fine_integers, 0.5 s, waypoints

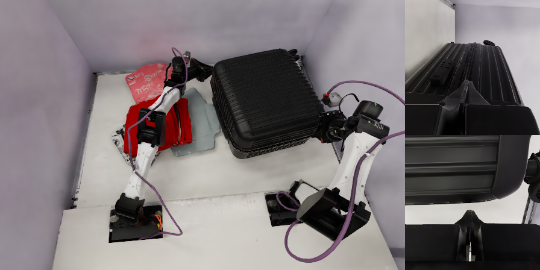R 206 -395 182, 62 9 -78, 14 -99 -1, 0. L 613 -66 130, 50 -86 -9, 6 -7 100, 0. Camera -121 41 884, 46 -2 -89, -9 -100 -2
20623,-39543,18182,-29081,-1937,-10212,0,61338,-6619,12965,16172,4475,3887,0

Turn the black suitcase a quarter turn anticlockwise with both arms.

20601,-39547,18169,-29080,-1940,-10217,0,61149,-6730,13045,16229,4395,3773,0
